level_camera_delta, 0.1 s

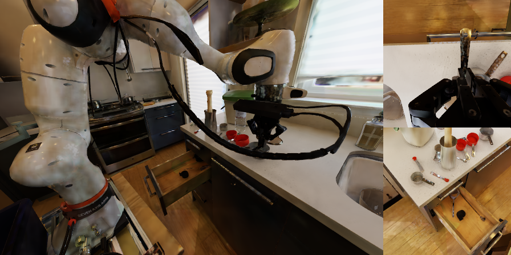R 246 263 390, 2 100 -2, -50 3 86, 10. Camera 379, -4 40 91, 100 9 0

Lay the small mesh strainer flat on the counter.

R562510488496500499490
